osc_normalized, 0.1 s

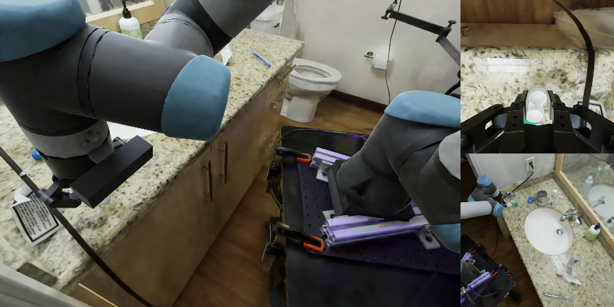R 536 163 50, 25 -10 -96, 38 93 0, 24. Camera 297 349 372, 7 -69 -72, -99 -13 4

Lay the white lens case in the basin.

[0.046, -0.138, 0.011, 0.000, 0.021, 0.017, 0.77]
